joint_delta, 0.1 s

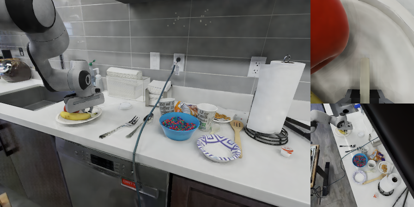R joints 27 38 13 -104 -12 141 6, 505 412 13, 1 0 -100, 100 -6 1, 9. Camera 137 -371 400, 72 58 -38, 64 -77 1

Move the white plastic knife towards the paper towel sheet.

R500500500500500500500491
